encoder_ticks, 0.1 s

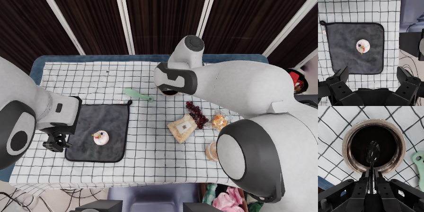R joints 0 35 15 -107 3 155 96, 674 -62 89, 20 22 -96, -74 67 0, 8. L joints 0 -41 0 -154 0 112 45, 325 252 309, -2 0 -100, -100 1 2, 85. Camera 191 -25 842, 39 1 -92, 3 -100 1
2044,2450,2224,835,2078,3809,3141,8,2050,1583,2052,301,2053,3321,2565,85

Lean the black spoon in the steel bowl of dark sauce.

1998,2464,2268,783,2123,3907,3074,0,2050,1583,2052,301,2053,3321,2565,85
